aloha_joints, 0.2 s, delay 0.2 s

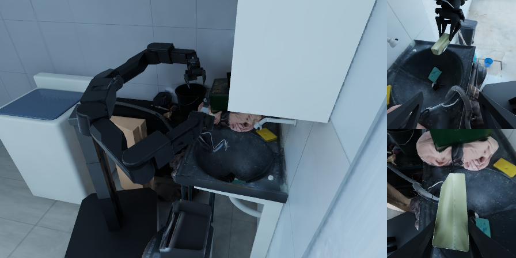R joints -84 55 74 -89 -92 29 50, 509 -190 213, 37 69 -62, 88 -47 1, 40. L joints 108 -35 -103 69 95 -62 -22, 495 64 302, 0 -87 -49, -99 8 -13, 74. Camera 316 -1114 826, 11 82 -56, 99 -14 0
[1.889, -0.617, -1.791, 1.206, 1.653, -1.080, -0.388, 0.74, -1.465, 0.961, 1.299, -1.551, -1.600, 0.502, 0.876, 0.40]

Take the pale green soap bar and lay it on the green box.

[1.869, -0.492, -1.831, 1.120, 1.749, -1.110, -0.434, 0.75, -1.506, 0.876, 1.292, -1.485, -1.688, 0.658, 0.934, 0.25]
